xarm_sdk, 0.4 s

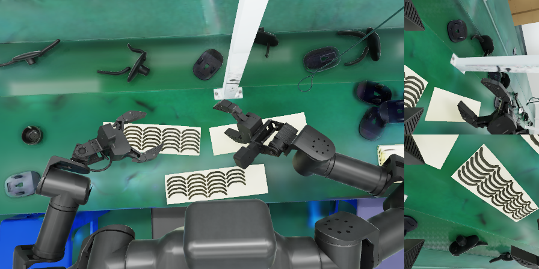R 384 -29 101, 41 63 -65, 61 34 72, 107. L 348 165 142, 41 -78 -47, -88 -47 1, 108. Camera 158 34 1113, 17 -1 -99, -4 -100 0
right.set_servo_cartesian([384.3, -29.4, 100.6, 132.4, -14.2, 134.2])
right.set_gripper_position(846)
left.set_servo_cartesian([348.2, 165.3, 142.3, 178.8, -62.0, -60.9])
left.set_gripper_position(850)

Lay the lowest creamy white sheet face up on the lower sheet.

right.set_servo_cartesian([338.9, -81.0, 71.2, 169.3, -33.5, 105.8])
right.set_gripper_position(850)
left.set_servo_cartesian([331.2, 47.7, 137.4, 179.0, -65.9, -74.0])
